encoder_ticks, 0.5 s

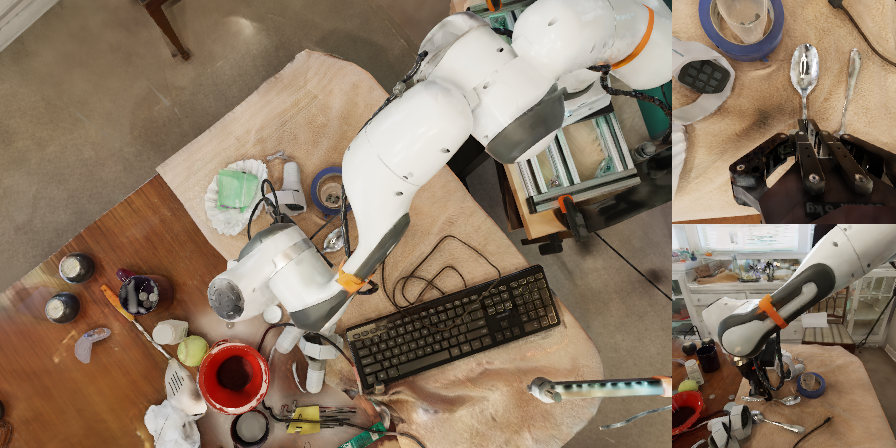R joints 17 54 5 -72 -4 104 -4, 601 237 41, -34 -11 -93, -44 90 6, 10. Camera 555 292 1152, -3 -11 -99, -97 26 0
2242,2657,2110,1225,2006,3236,2005,10

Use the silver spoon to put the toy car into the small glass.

2258,2685,2100,1259,1983,3226,2035,0
